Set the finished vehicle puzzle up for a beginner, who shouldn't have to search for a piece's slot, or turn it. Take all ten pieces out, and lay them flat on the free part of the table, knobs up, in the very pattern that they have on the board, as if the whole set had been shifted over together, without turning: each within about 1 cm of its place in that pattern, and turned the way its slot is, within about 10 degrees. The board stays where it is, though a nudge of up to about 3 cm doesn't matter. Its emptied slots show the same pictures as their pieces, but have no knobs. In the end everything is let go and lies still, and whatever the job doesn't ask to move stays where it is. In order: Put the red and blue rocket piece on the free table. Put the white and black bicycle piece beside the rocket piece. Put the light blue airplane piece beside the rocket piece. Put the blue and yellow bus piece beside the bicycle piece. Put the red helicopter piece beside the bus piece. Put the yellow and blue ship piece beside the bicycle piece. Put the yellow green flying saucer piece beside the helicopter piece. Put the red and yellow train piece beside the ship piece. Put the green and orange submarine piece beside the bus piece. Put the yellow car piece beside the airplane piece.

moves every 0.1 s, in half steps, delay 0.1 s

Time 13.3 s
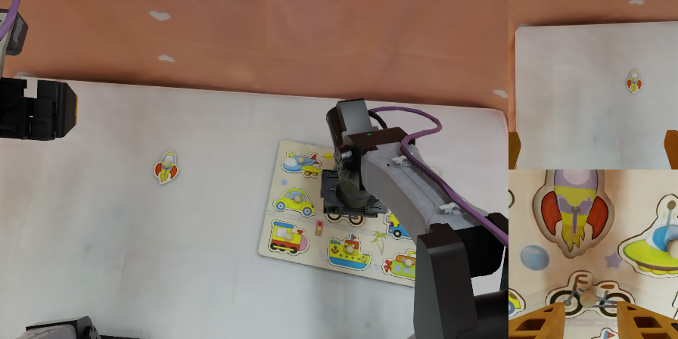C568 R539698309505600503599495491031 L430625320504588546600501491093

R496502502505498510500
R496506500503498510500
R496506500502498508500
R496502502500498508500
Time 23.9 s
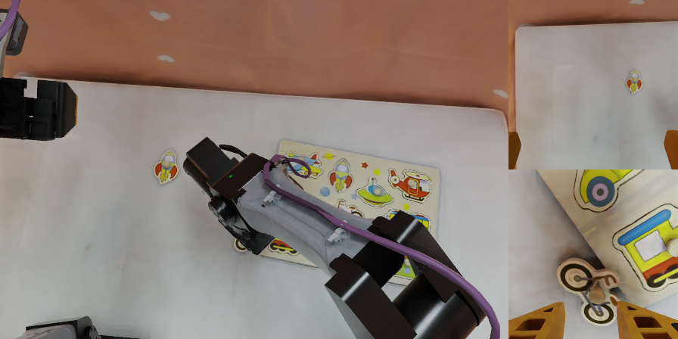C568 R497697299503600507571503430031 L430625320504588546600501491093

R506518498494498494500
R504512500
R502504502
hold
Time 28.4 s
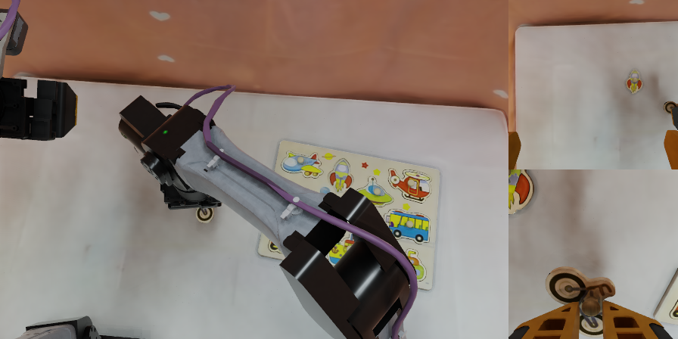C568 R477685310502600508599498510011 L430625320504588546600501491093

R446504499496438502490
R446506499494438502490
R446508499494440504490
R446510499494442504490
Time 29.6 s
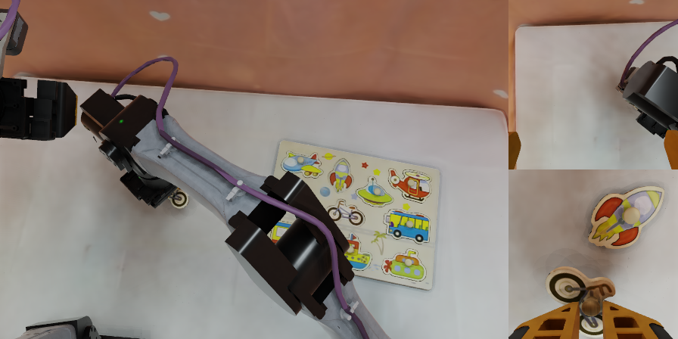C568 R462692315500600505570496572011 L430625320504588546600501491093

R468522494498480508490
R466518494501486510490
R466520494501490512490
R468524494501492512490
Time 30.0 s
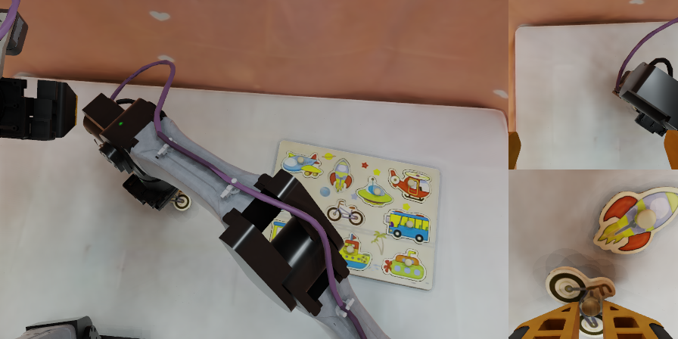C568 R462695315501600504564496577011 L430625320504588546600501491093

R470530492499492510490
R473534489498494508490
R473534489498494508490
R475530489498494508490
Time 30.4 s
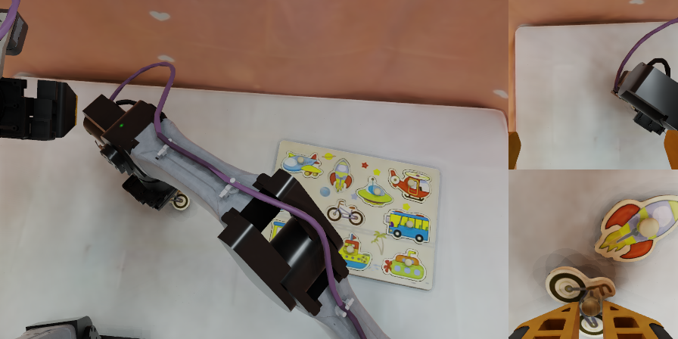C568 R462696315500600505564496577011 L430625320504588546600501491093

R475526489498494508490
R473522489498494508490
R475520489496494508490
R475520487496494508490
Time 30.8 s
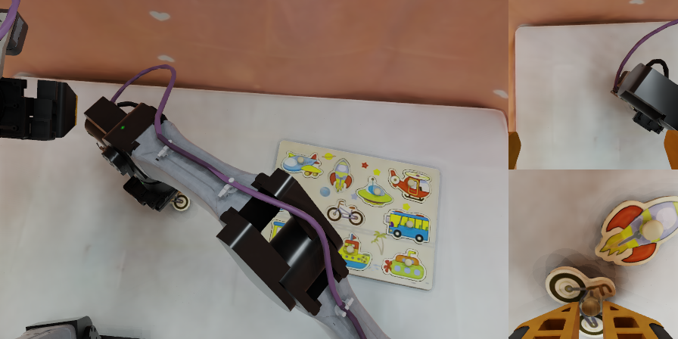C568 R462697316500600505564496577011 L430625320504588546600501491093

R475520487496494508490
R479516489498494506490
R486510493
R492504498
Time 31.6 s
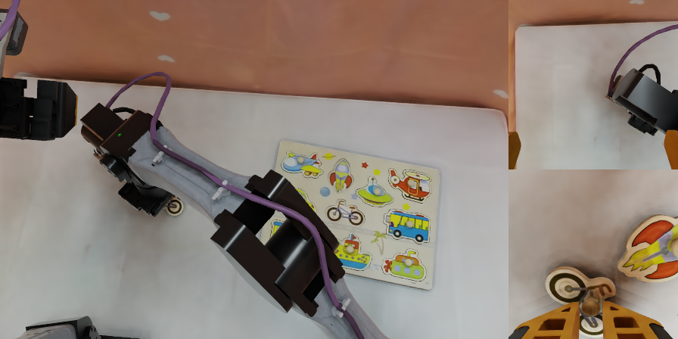C568 R458700314496600504561499579011 L430625320504588546600501491093

R502498500500502500521
R502470500500502500516
R500438502
R522424501500506500500
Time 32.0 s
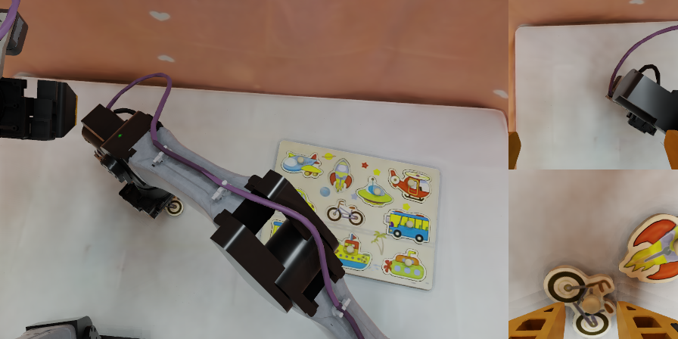C568 R458700314496600503561500579030 L430625320504588546600501491093

R546418498500510500500
R578430490498514498500 L522516503500500500460
R598430489500518500500 L546530508500500500460
R602432497502524502500 L563542511500498500460
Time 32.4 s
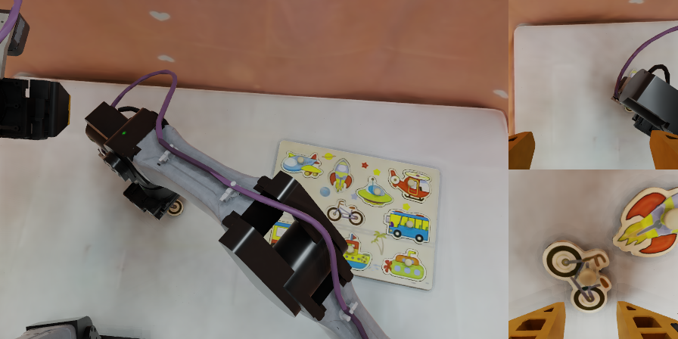C568 R464696312499600501562500578030 L431627320505589545600500490064

R594440505506526506500 L565536515502496502477
R584450508508526508500 L559530517504490502488
R581456508508528508500 L557528519506488502500
R581456510508530508500 L557532519504488502500
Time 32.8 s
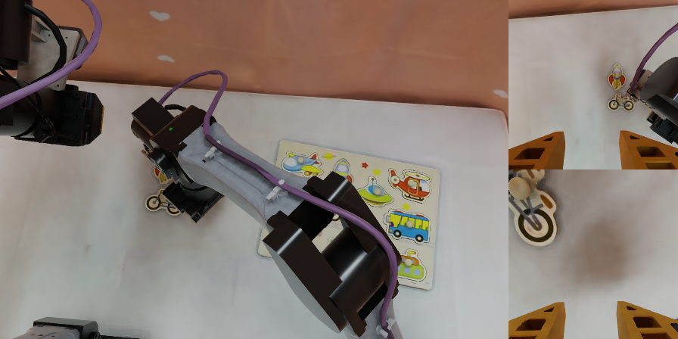C568 R480693309501600499570500571030 L444635321506591541599499486032

R581456510508530508500 L557536519502488502500
R583458510510532507500 L559540521500488502500
R583460508510532507500 L559548525496488502500
R580462506508534508500 L559550525494488502500
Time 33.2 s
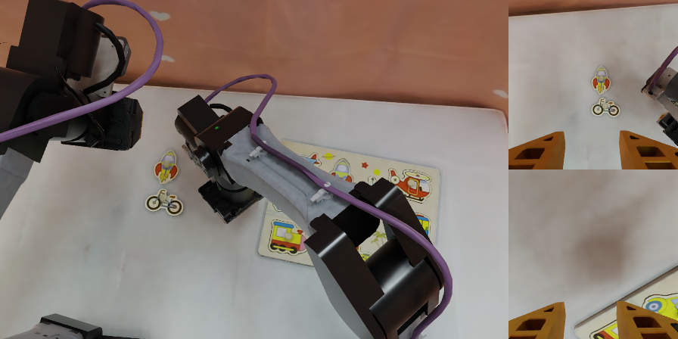C568 R494692308501600498579500561030 L454641322506592540599500487032

R580462506508534506500 L561550523494488502500
R582464506508534506500 L561548521494490502500
R584466504508534504500 L563550519494490502500
R586468502508534504500 L563550519494490504500
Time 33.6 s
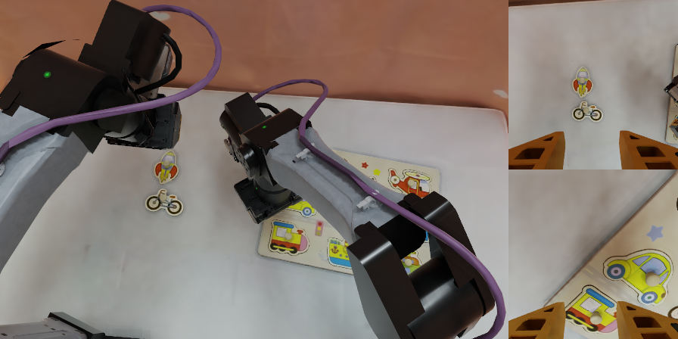C568 R508691307501600498587500549030 L465648325505594535599499488032

R586468502508534504500 L563550519494492504500
R586470500508532504500 L565546519494492502500
R586470500508532502500 L565540521496492502500
R586472500508530502500 L567534523498492500500
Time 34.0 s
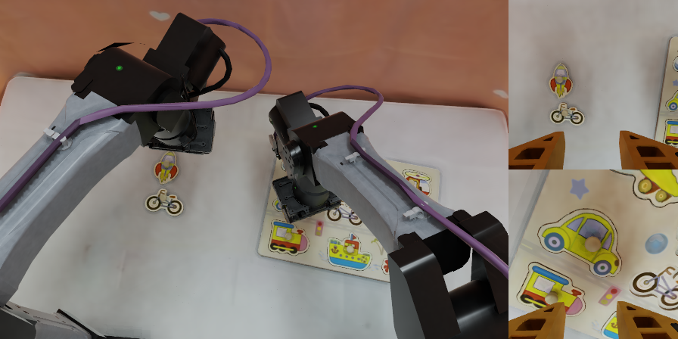C568 R522691306501600497594500534030 L475658325503596528599500489032

R586474498508530502500 L571532524500492500500
R588474498506528502500 L571534524498492500500
R588474496506524500500 L571536522496492502500
R588474496506522500500 L571538522496494502500
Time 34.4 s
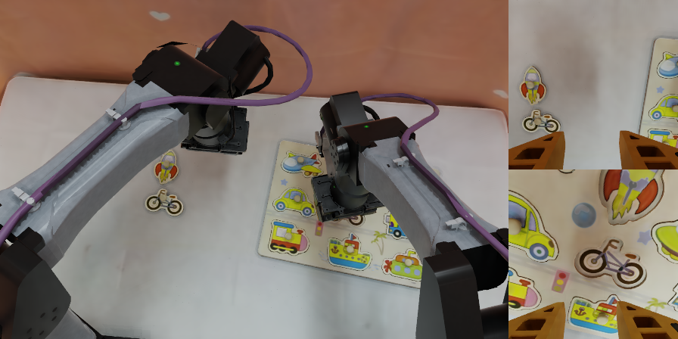C568 R536690305500600497599500517030 L486665328502597523600500490032

R588476490506520500500 L571538518496494502500
R588478490506520498500 L571540516496494500500
R587480488506518498500 L573540514494494500500
R588488490504516498500 L573544512494496500500
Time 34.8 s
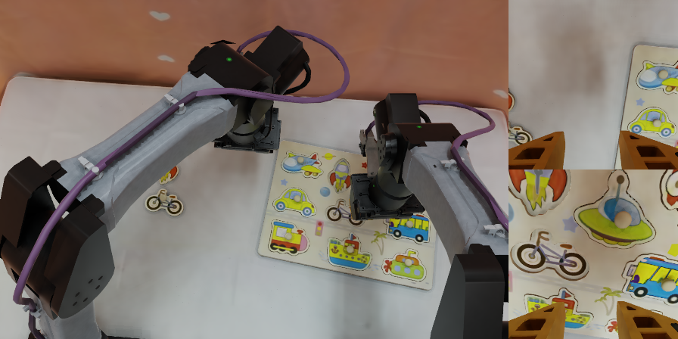C568 R550690304500600497600501503030 L497672331501598520600501491032

R588494490504514498500 L573546510492496500500
R578510492506512498500 L570552504490496503500
R568530495506510496500 L568554503490496501500
R542536496504504496500 L562560499488496503500
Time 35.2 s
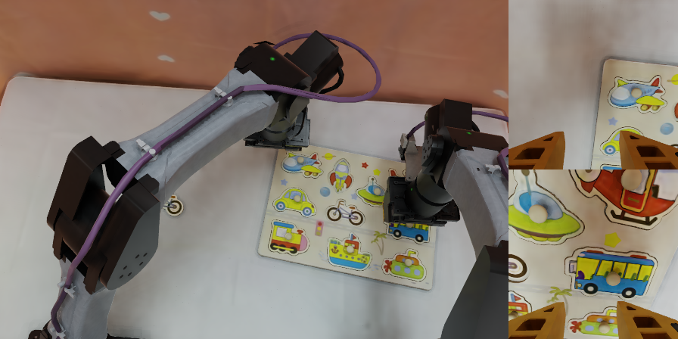C568 R563692302499600497600501493030 L509679334501598518600500492032

R526534503 L554562495488498503500
R514518507 L538548494490498503500
R514510507504500496500 L525546489492498502500
R514506505 L522542491494498502500
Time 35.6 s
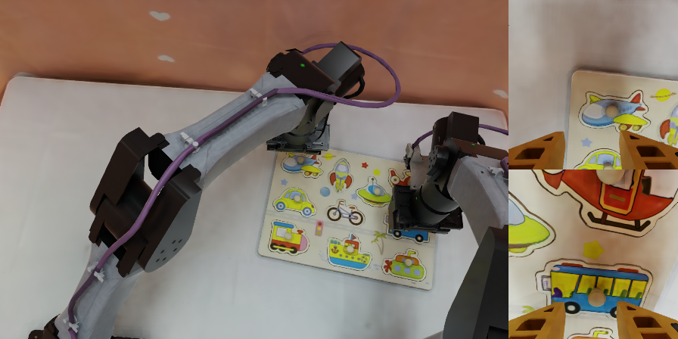C568 R565698302499600497600501493030 L516688335501599514600500493032

R512506501 L522544493494498502500
R512506497 L522546493494498502500
R512502497 L520542493
R512498497 L516534493
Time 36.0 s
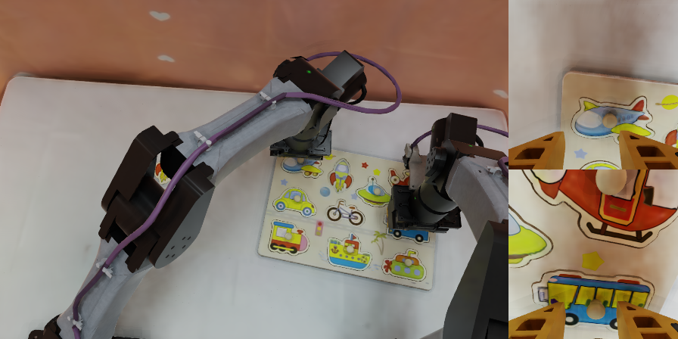C568 R565700303499600498600501493030 L517693335499599512600501494032

R512496497 L514528493
R512494497 L510530492
R512494495 L505536488
R510494495 L503542484494500504500
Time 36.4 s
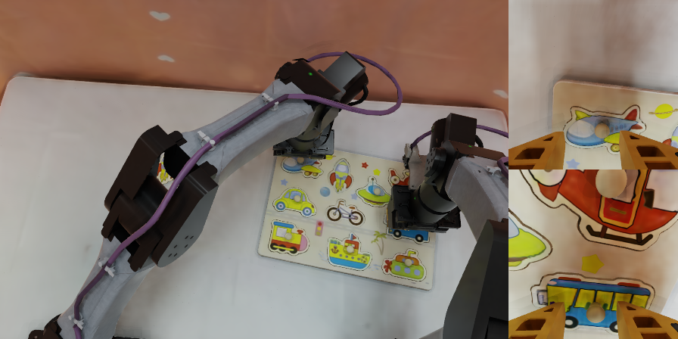C568 R566700303499600498600501493030 L519694336502599514600499494032

R510496495 L499546482492500504500
R506494498 L499542480492500506500
R504496498 L499536482492500506500
R502496498 L499532482492500504500
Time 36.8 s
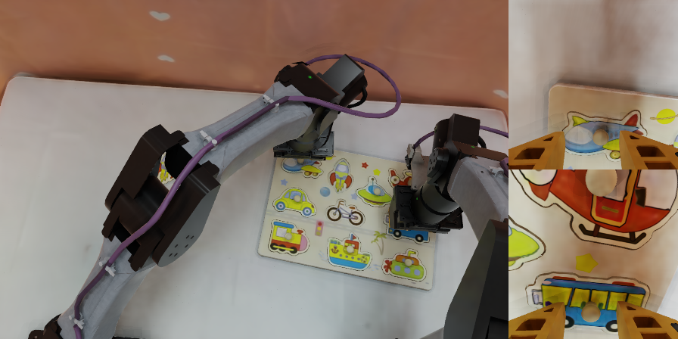C568 R566700303499600498600501492030 L519696336502599514600499494032

R502496498 L499530482492500504500
R502496498 L499530482492500506500
R502496498 L497528482492500506500
R502496498 L497524484494500506500
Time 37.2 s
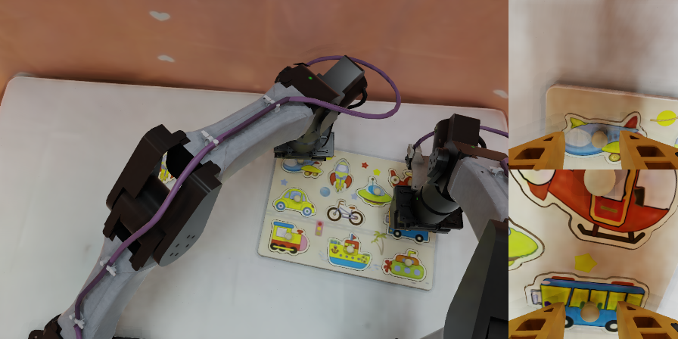C568 R566700303499600498600500492030 L519697336502599514600499494032

R500496498 L497514486
R500496498 L498506492
R500496498
R500496498
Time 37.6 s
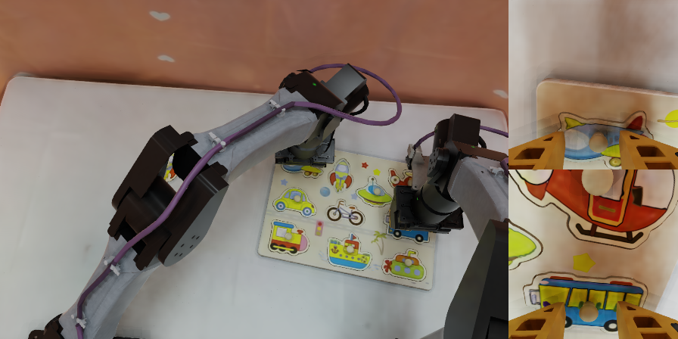C568 R567700303500600498600500492030 L519700334500599512600501494032

R500496500
hold
hold
hold
hold
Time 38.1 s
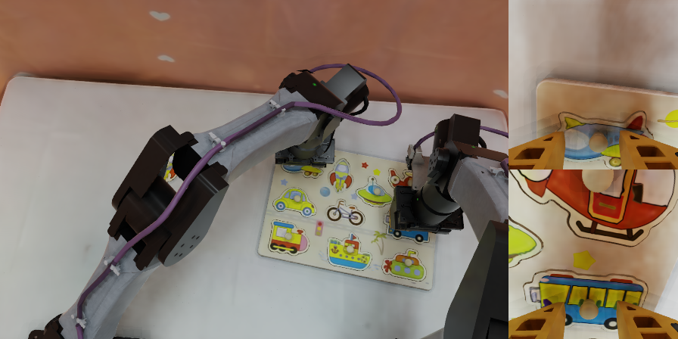C568 R567700302500600498600500492030 L519700334500599512600501494032

hold
R500498502502500500469 L498500500500500500468
R500498502502500500469 L498498500500500500468
R498498502502500500489 L500498502500500500488
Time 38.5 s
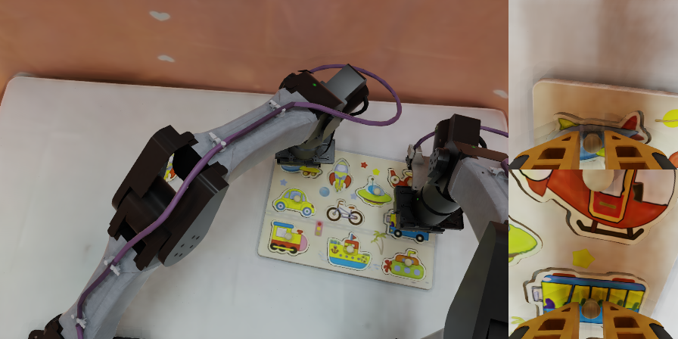C568 R566700302499600498600500492011 L520700334501599512600500494011

R500500500500500500490 L496498502500500502490
R500502500500500500490 L496498502500500502490
L496498502500500500490
L496498502
L496498502
L496498502
hold
R500472500 L498470500
R500444500 L500442500
R482426501 L480424501
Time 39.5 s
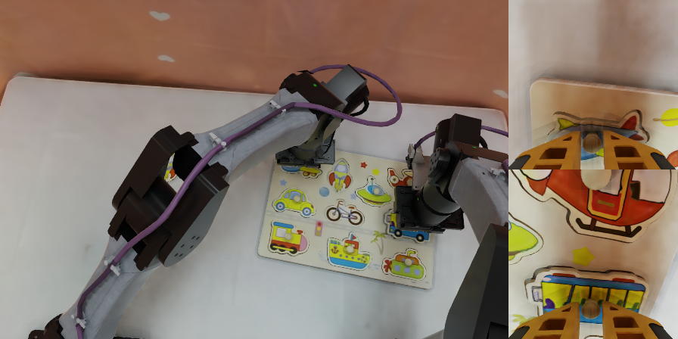C568 R566698302499600498600500492011 L520699333500599511600501494011

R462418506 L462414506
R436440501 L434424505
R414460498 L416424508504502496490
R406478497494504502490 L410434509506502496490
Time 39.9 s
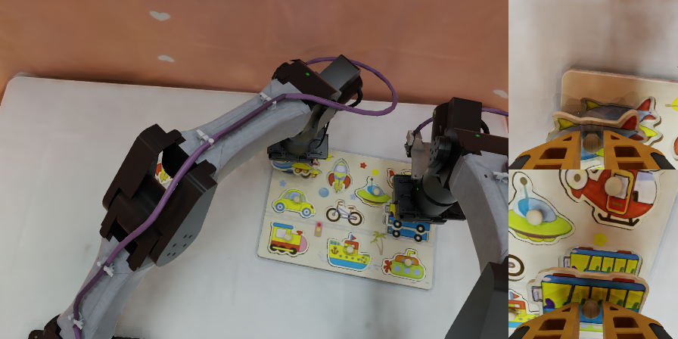C568 R561688303501600501600499495005 L513694333498600509600503495011

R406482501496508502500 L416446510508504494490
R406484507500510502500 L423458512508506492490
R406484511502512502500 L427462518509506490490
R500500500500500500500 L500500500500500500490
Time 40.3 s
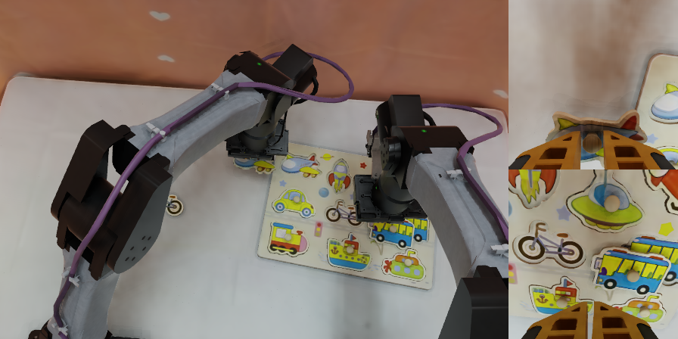C568 R546687303500600498600499497000 L497691332494600506600506496011

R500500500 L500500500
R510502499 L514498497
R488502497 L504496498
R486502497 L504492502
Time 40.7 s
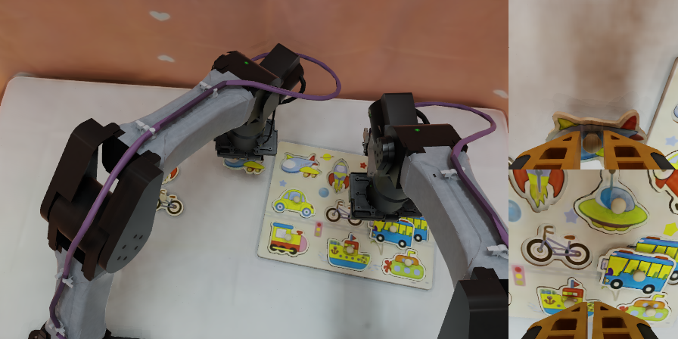C568 R546686303501600498600499496000 L494692332494600505600507496011

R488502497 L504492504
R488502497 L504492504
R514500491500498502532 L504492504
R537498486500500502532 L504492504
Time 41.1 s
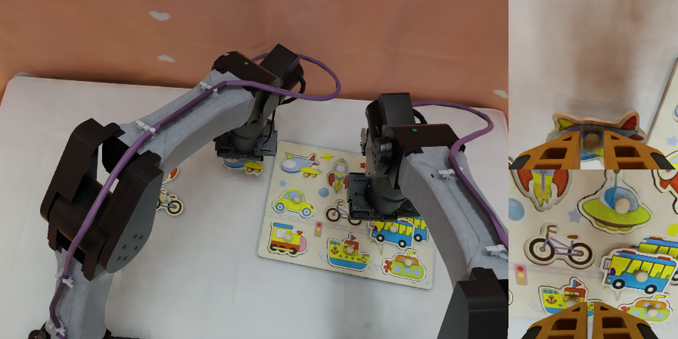C568 R546686303501600498600499497006 L494692332494600505600507496011

R537498486500500502519 L504492504
R541508486 L504492504
R533516486 L502490504
R533522486 L502490504
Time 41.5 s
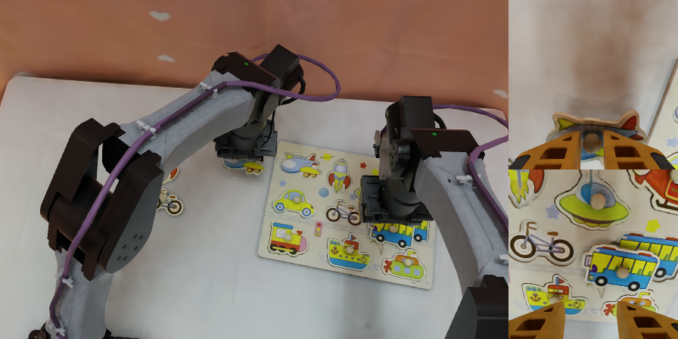C568 R551686301501600498600499496031 L494692332494600505600506496011

R530518494502500502500 L502490502
R520518505 L502490502
R514518509506500502500 L502490502
R509520512506502502500 L502494500
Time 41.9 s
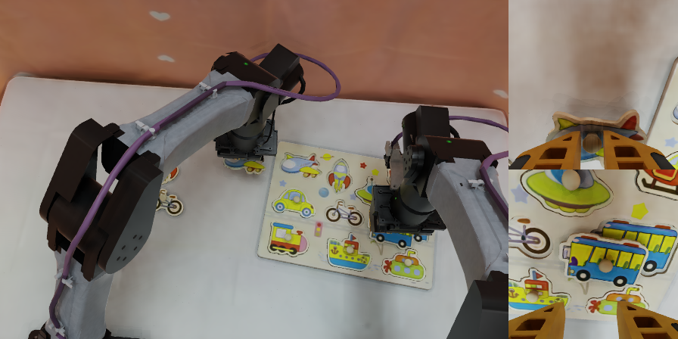C568 R555689298501600495600499496031 L494692333494600506600506496011

R509520512506502502500 L500496500
R507522512506502504500
R506526510504502504500
R505524512
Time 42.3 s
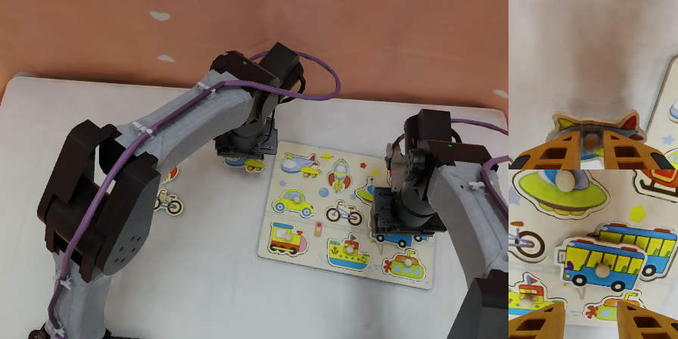C568 R556691298501600497600499496031 L494691333495600506600506496011

R503520510
R503518510
R502518508
R502516508
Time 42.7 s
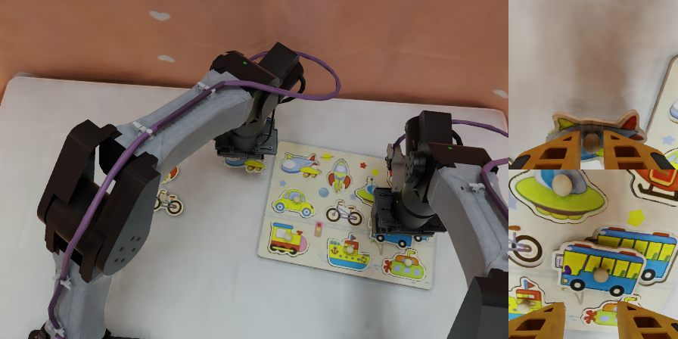C568 R556691299501600498600499496031 L494691333495600506600506496011

R502516506
R502514504
R500508504
R498504504
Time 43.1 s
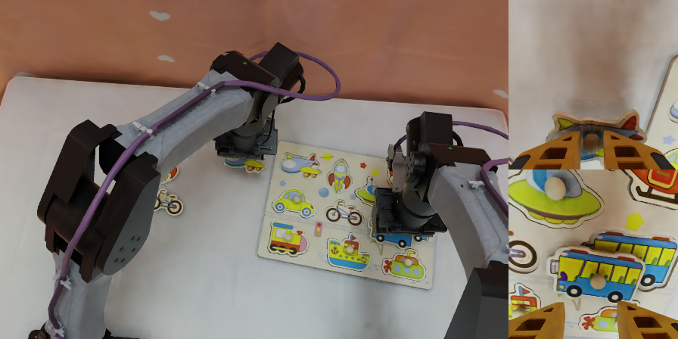C568 R557693299501600497600499495031 L494691333495600506600506496011

hold
hold
hold
hold
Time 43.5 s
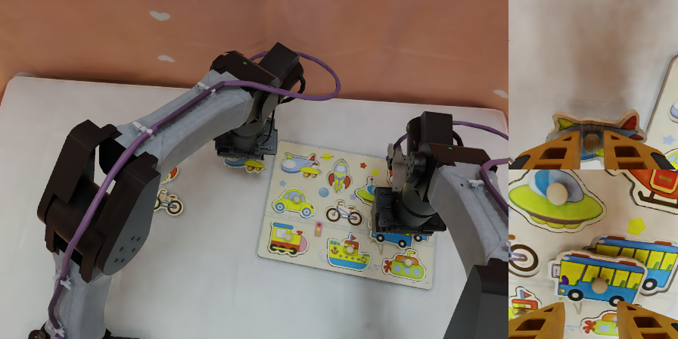C568 R557693300500600498600500495031 L494691333495600506600506496011

hold
R506508500
R512516499
R512516499
R506516500
R502514504
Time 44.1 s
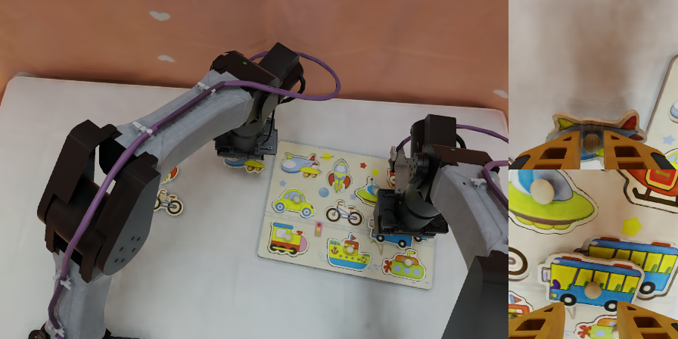C568 R558695299499600497600501494031 L494691333495600506600506496011

R500512504
R500512502
R500512502
R500514502
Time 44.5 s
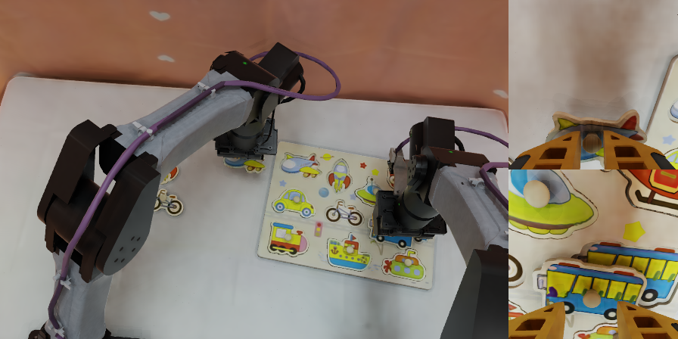C568 R558697299499600497600500495031 L494691333495600506600506496011

R500516502
R500512502
R500506502
hold
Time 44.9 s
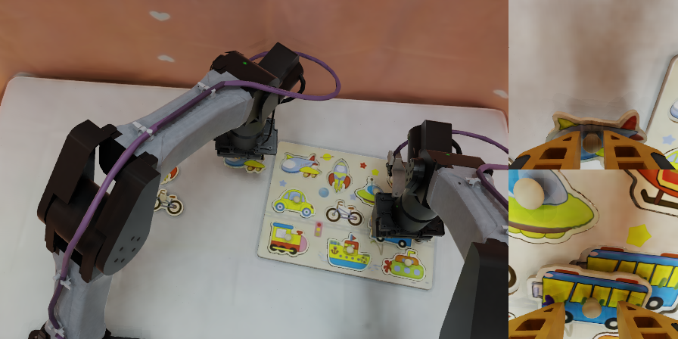C568 R558699299499600497600501495031 L494691333495600506600505496011

hold
hold
hold
R500500500500500500469
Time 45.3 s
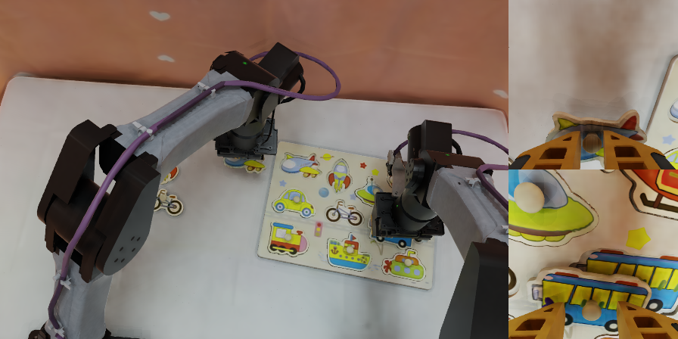C568 R558700300499600498600500495031 L494691333495600506600505496011

R500500500500500500469
R500500500500500500489
R500500500500500500490
R500500500500500500490
hold
R500470500 L486488501
R500442500 L470476504
R480424503 L454474504
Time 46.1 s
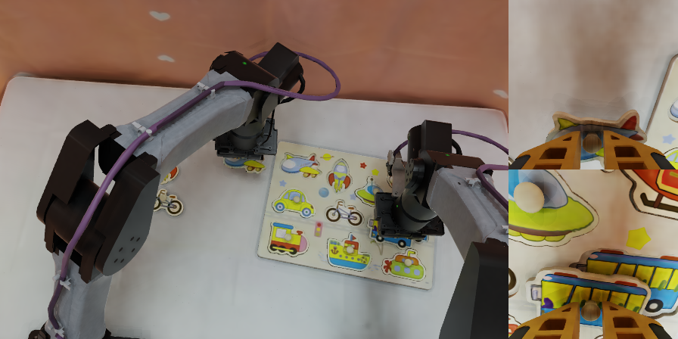C568 R558699299499600497600501495010 L494690333495600506600505496011

R462410508 L438476505
R436422505 L430488502
R416440498 L430496502496504502490
R410458495496506500490 L434500501496506502490
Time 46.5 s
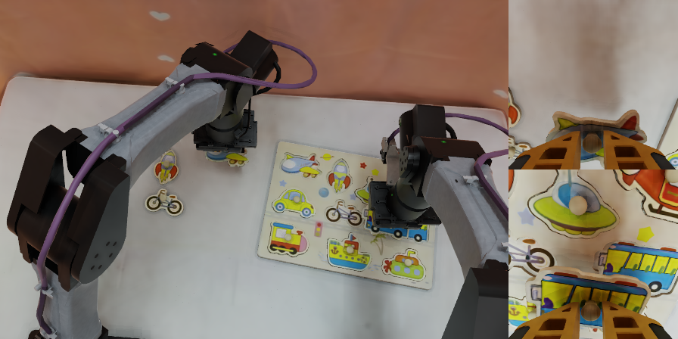C568 R553691302500600499600500498010 L485686334496600507600504498011

R412464496498510500490 L438500505500506500490
R412470502500512500490 L440500509502506498490
R412474504500514500490 L442500511504506498490
R410478507500514500490 L443500515504506496490
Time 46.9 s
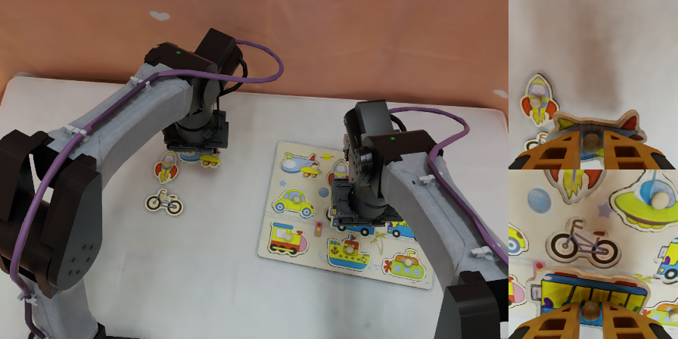C568 R538688302500600499600500500011 L474686333495600506600506498011

R410484507498512498490 L443500517504508496490
R410486505496512498490 L443500517504508496490
R412486504498512498490 L443502515504508496490
R412486504498512498490 L443504513506508498490
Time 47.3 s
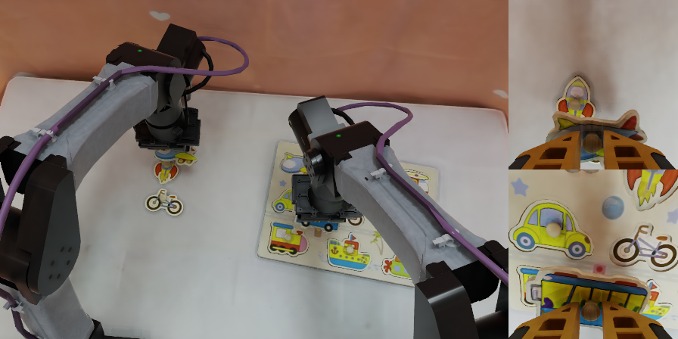C568 R523688304500600499600500499011 L463686334496600506600504498011

R412484504498512498490 L445504513506508498490
R412486504498510498490 L445506515506508496490
R412486502498510498490 L445508517506508496490
R414492500496510498490 L443514517504508496490
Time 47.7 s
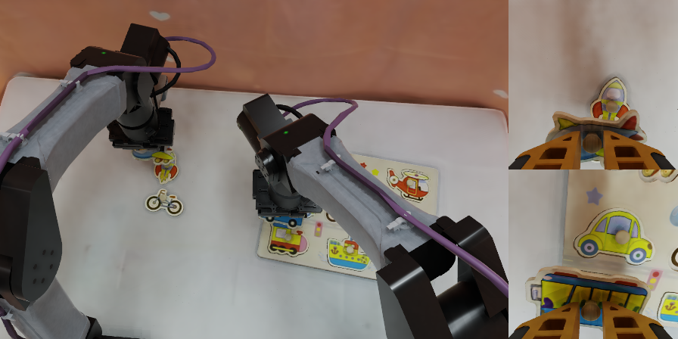C568 R509688305499600500600501498011 L453686335497600507600503497011

R414494500496510496490 L445518517504508496490
R416504500496510496490 L451528517504508496490
R422510498498508496490 L459534514506508498490
R448506495498508496490 L475528513506508498490
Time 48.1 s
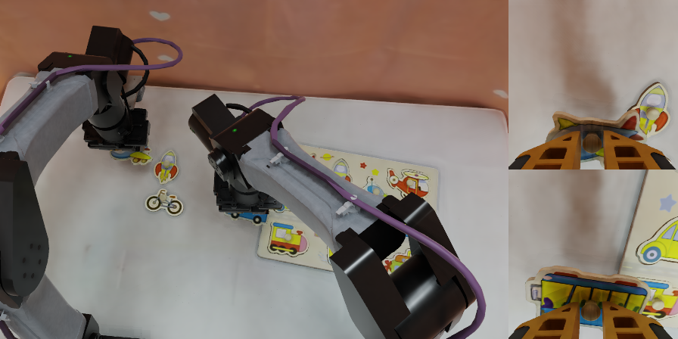C568 R494689307499600500600501497011 L443689335498600508600502497011

R462516496498508496490 L487532515504508498490
R470520500500508498490 L493532518506506498490
R468524504 L493538514504504498490
R466522506 L493540510
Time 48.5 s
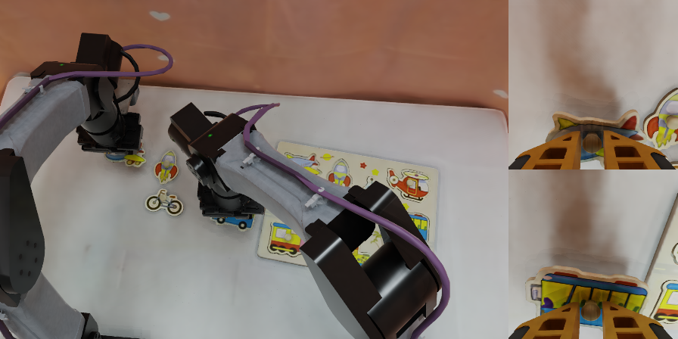C568 R490694306501600497600499495011 L441692336499599510600502494011

R470518508 L495538510
R474514509504502504490 L499538510
R480512507 L498540506
R484512503 L498540504
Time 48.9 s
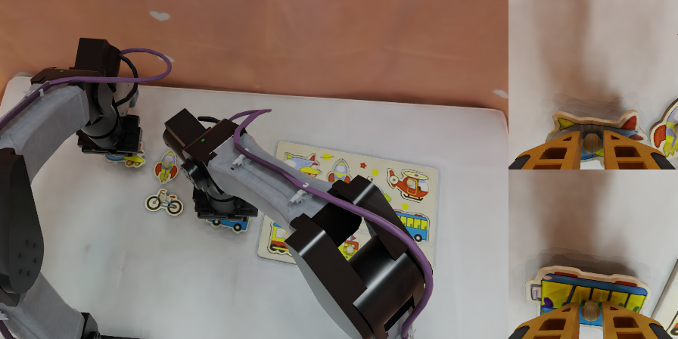C568 R487697306500600497600499495011 L440694337499599513600502494011

R486516501 L498542504494502498490
R490520499 L498542502494502498490
R492522494 L498542502494502498490
R496518492 L498538500494500498490
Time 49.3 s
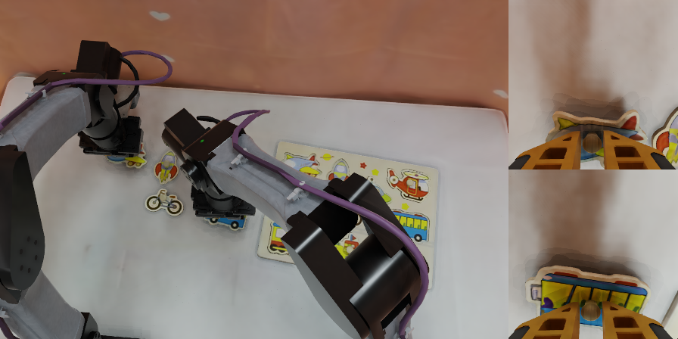C568 R486699307499600498600501495011 L440696337499599513600502494011

R494512494 L498534502
R494506494 L498532502494500498490
R494506494 L498532500494500498490
R494506494 L498530500494500498490
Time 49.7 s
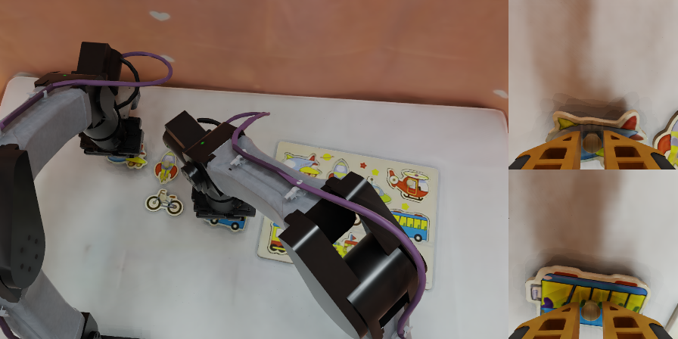C568 R486700307499600498600501495011 L440697337500599513600501494011

R494506494 L498530500494500498490
R496504494 L498526498494500500490
R496502496 L500514500
L500504500
